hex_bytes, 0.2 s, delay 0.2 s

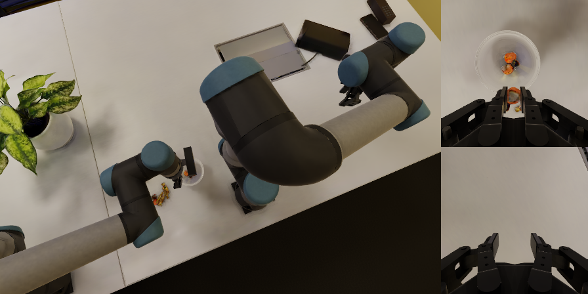R 455 721 405, 1 100 0, 19 0 98, 46. L -159 825 138, 1 100 0, 22 0 -98, 18. Camera 941, 0 96 28, 100 0 0

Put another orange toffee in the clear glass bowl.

80080080080080080075F8257F0954800800800FEF
